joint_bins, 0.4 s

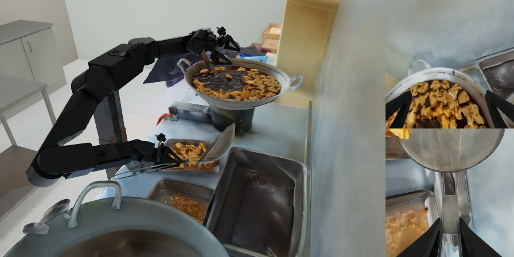R joints -33 70 76 -128 13 -14 39, 360 -228 187, 88 30 -36, 42 -16 89, 25. L joints 91 -50 -77 130 38 58 -82, 458 202 481, 94 0 -35, -12 -94 -31, 99. Camera 698 -1001 924, -28 78 -56, 94 34 0

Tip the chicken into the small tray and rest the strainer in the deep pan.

147 122 135 128 186 110 149 0 128 128 128 128 128 128 128 252
